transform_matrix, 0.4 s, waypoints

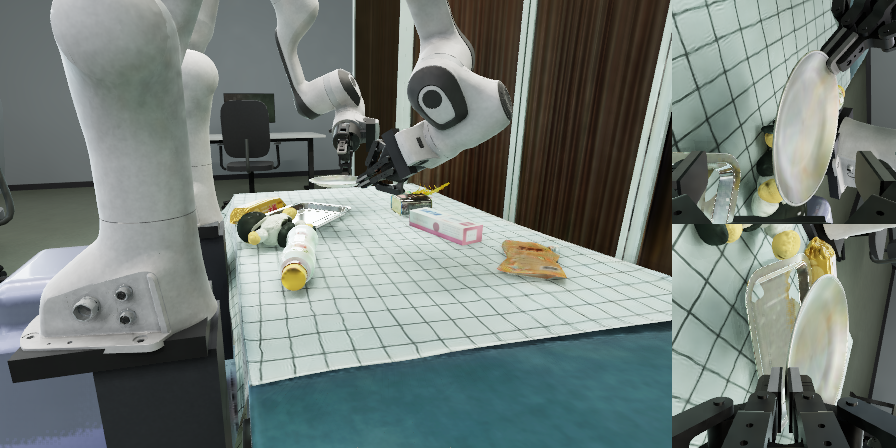R 384 61 132, -51 70 -49, -29 40 87, 4. L 371 206 143, -31 -82 -49, -17 -46 87, 85. Camera 105 -795 280, 23 94 -26, 97 -24 -1
right matrix: -0.809 -0.289 -0.512 0.384 -0.588 0.401 0.703 0.061 0.002 0.870 -0.494 0.132; gripper: 0.004
left matrix: 0.936 -0.174 -0.307 0.371 -0.353 -0.458 -0.816 0.206 0.001 0.872 -0.490 0.143; gripper: 0.085

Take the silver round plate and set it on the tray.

right matrix: -0.809 -0.288 -0.513 0.384 -0.588 0.401 0.702 0.060 0.003 0.870 -0.494 0.132; gripper: 0.000
left matrix: 0.936 -0.170 -0.309 0.367 -0.353 -0.454 -0.818 0.198 -0.001 0.875 -0.484 0.135; gripper: 0.031
